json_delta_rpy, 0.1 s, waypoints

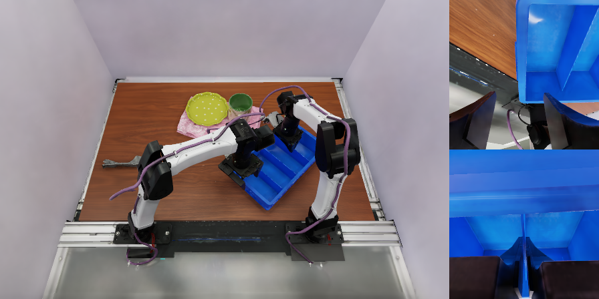R 328 -255 52, -1 -1 -100, 70 -72 0, 3. L 152 -67 139, 1 -3 -100, 71 -71 2, 59. Camera -202 13 947, 51 0 -86, 0 -100 0

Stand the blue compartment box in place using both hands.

{"right": {"position": {"x": -0.3, "y": 0.3, "z": 0.0}, "rotation": {"roll": 0.5, "pitch": 0.4, "yaw": 0.1}, "grip": 0.00}, "left": {"position": {"x": -2.4, "y": -3.1, "z": -13.1}, "rotation": {"roll": 1.6, "pitch": 0.6, "yaw": -0.6}, "grip": 0.69}}
